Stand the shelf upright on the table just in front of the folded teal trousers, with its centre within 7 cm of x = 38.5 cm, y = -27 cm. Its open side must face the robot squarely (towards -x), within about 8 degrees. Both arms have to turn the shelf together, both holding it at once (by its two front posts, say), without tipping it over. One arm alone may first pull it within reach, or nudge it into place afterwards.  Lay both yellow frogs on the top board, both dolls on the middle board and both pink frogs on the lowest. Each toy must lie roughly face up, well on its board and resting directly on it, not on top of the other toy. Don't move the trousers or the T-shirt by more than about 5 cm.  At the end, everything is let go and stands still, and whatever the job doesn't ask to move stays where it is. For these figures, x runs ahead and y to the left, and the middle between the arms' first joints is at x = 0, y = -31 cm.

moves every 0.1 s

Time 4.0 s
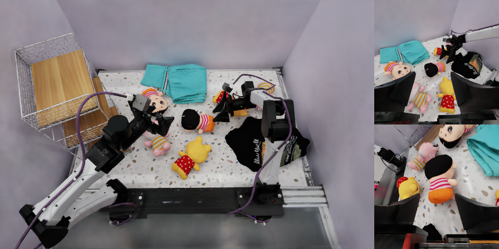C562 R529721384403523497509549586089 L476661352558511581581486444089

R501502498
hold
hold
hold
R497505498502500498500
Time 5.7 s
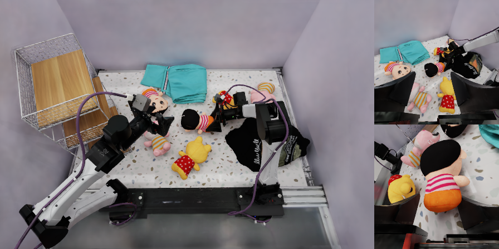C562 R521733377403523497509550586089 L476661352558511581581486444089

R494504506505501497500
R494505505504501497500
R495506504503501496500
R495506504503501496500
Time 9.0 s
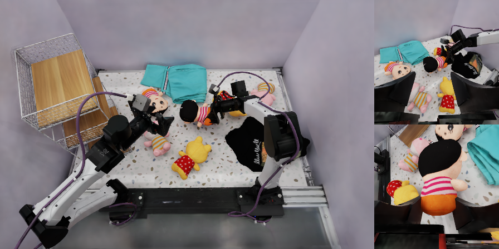C562 R518716379410543509525533591062 L476661352558511581581486444089

R495488486500509482490
R498494489500511481490
R501494491501512481490
R502494491502513482490
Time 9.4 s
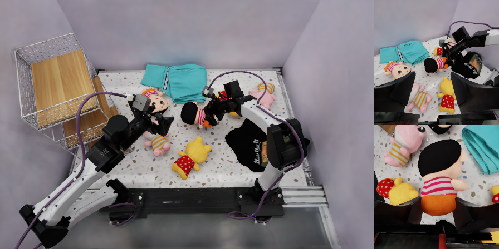C562 R519716377425563519540520590062 L476661352558511581581486444089

R503494489502514482490
R505494488502515483490
R507495485502516483490
R509497482501517483490
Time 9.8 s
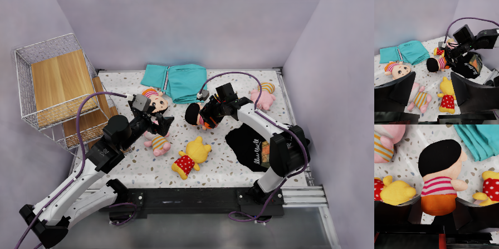C562 R522715374448579533555501584062 L476661352558511581581486444089

R511500478501517482490
R513503474500517482490
R516505470500516481490
R519506467500516480490
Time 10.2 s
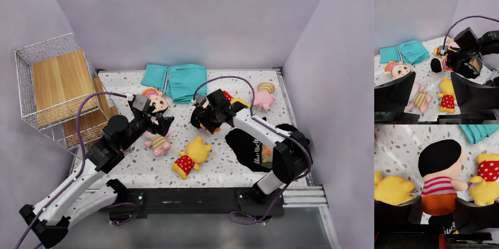C562 R525714369468586541562486577062 L476661352558511581581486444089

R521506464502516480490
R523506461502515479490
R525505459503513478490
R527505460504512478490
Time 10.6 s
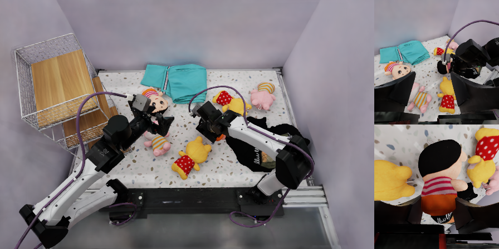C562 R531715358497588548562464570062 L476661352558511581581486444089

R530504460506510477490
R532504460506509477490
R532501463508506476490
R532499465509504476490
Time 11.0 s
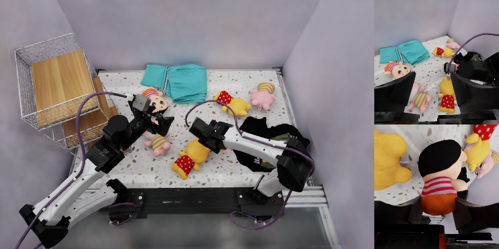C562 R538715347520582554551444566062 L476661352558511581581486444089

R532498468510501476490
R532497470510500477490
R531495473511498477490
R530493476512496478490
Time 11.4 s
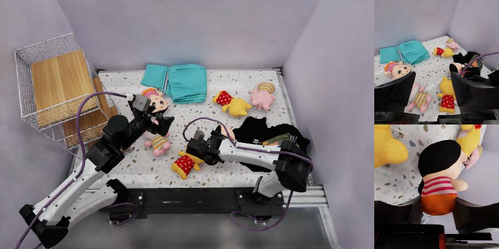C562 R543714340532571562535430562062 L476661352558511581581486444089

R528493479512494478490
R527494481512492478490
R524494484513490478490
R523495486512489477490
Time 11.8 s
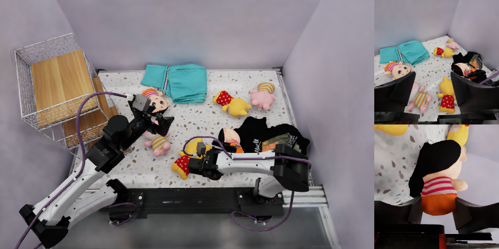C562 R549712334536554576509417555062 L476661352558511581581486444089

R520497489512489478490
R518499491512488479490
R516504492511489481490
R514509493510489483490
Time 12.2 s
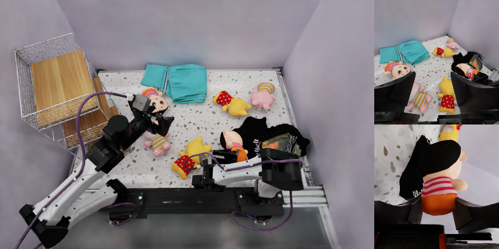C562 R551713332534541585488413547062 L476661352558511581581486444089

R512514496507493488490
R510517498505497494490
R507518499503499499490
R506517498
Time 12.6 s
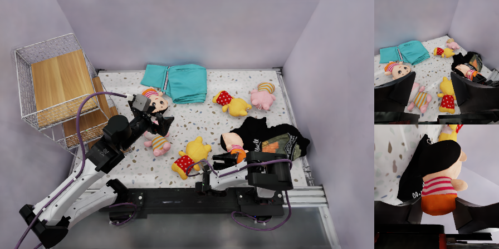C562 R553717331532533589475412541062 L476661352558511581581486444089

R507514498
R507512498
R507511498
R508512498
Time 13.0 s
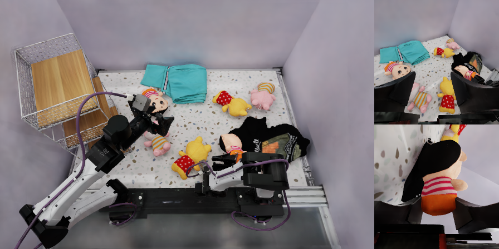C562 R552720331531533589477412541062 L476661352558511581581486444089

R508512497
R509512497
R509508497
R509506497
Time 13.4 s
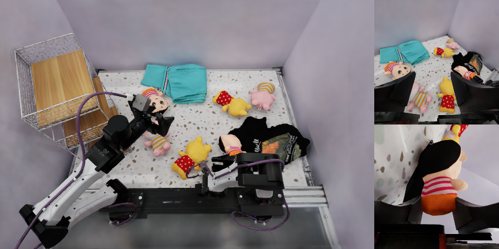C562 R552722331530532590475412540062 L476661352558511581581486444089

R510505497
R510505497
R510505496
R511505496500503498490
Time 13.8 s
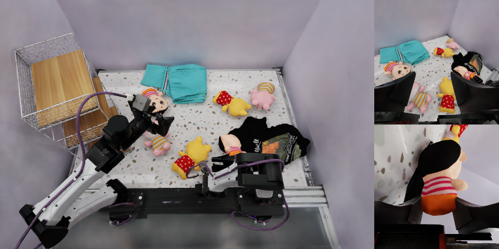C562 R552723332530532590476411539062 L476661352558511581581486444089

R510504496500503498490
R509503497499503498490
R508502497498503499490
R506502497497502499490
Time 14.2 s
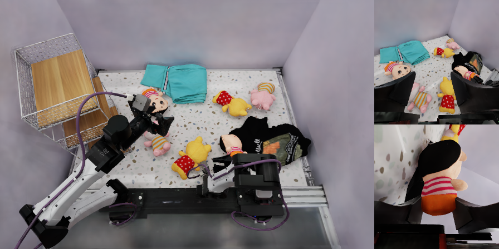C562 R553723331530529591476410537062 L476661352558511581581486444089

R505502497497502499490
R503502497497502499490
R502502497497502500490
R502502498
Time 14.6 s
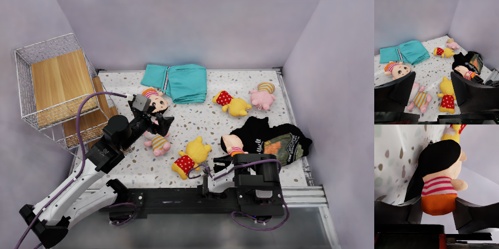C562 R554723331531530590474411538062 L476661352558511581581486444089

R500502499
R500501499
hold
hold
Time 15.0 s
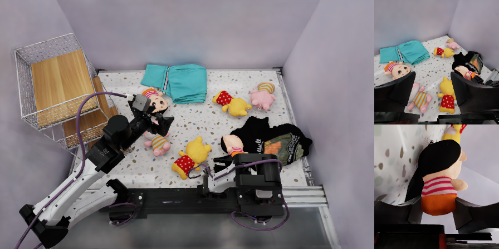C562 R554723331531531590475411539062 L476661352558511581581486444089

hold
hold
hold
R499501500500500500528
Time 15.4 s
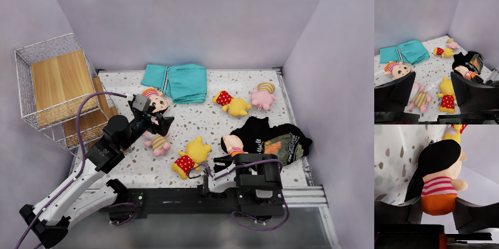C562 R554723331531531590475411539062 L476661352558511581581486444089

R499501500500500500528
R499501500500500500526
R496498503503498500500
R495496504504497500500
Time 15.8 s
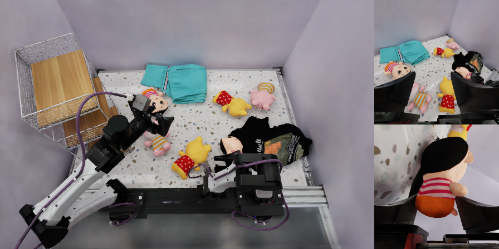C562 R556725330535535587477413544088 L476661352558511581581486444089

R495495504504497500500
R495495504504497500500
R493493498504497500500
R491491491504497500500
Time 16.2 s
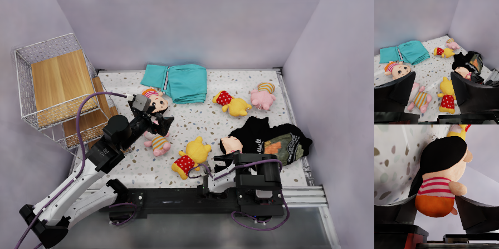C562 R555724329533533588476413542088 L476661352558511581581486444089

R487486478503498500500
R486483471
R493484473
R500485474499506499500
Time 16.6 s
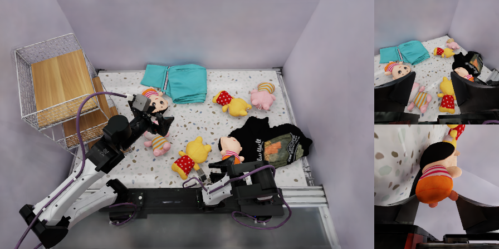C562 R548721323526531591475411538088 L476661352558511581581486444089

R505486477499507497500
R503487477499506497500
R503489479499505497500
R504490482499506498500
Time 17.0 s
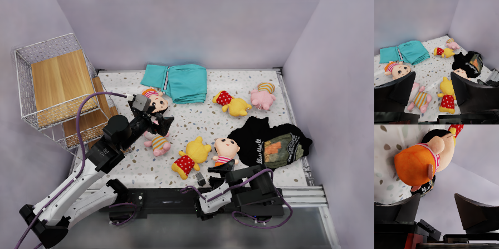C562 R547719317527531591475411538088 L476661352558511581581486444089

R505491485499506498500
R504491486499506498500
R504492487499505497500
R503492486499505497500
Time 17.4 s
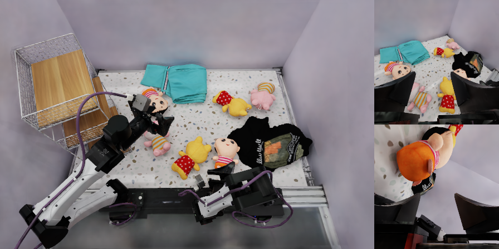C562 R546718315528532591476411538088 L476661352558511581581486444089

R503492487500504497500
R504493490500505497500
R506494493500504497500
R506494495499505498500
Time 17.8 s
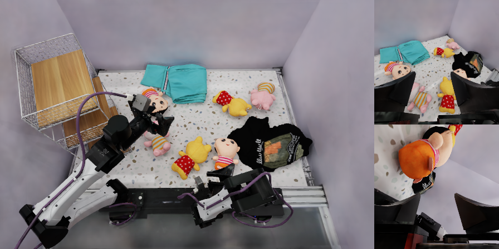C562 R546717313528531591476411538088 L476661352558511581581486444089

R506495495499504498500
R506495495499504498500
R505495496499503498500
R503497497
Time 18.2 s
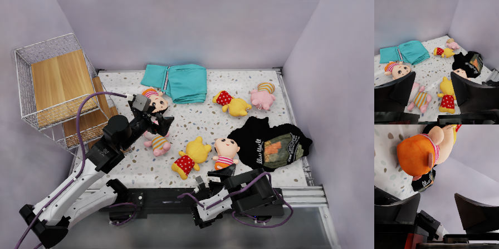C562 R547716312531531590475411539088 L476661352558511581581486444089

R501498498
hold
hold
hold
